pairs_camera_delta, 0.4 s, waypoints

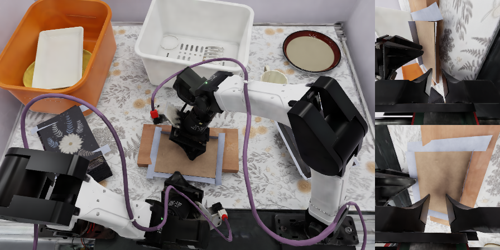R 9 71 786, -43 62 65, 8 -69 72, 39. L -24 150 761, 33 -45 83, -3 87 49, 25. Camera 775, -1 -48 -88

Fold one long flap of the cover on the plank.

R: position x=-1 y=+5 z=+11 rotation rx=+0.1 ry=+0.1 rz=-0.2 grip=+1 | L: position x=-2 y=-11 z=-16 rotation rx=+0.0 ry=-1.2 rz=+0.8 grip=+1
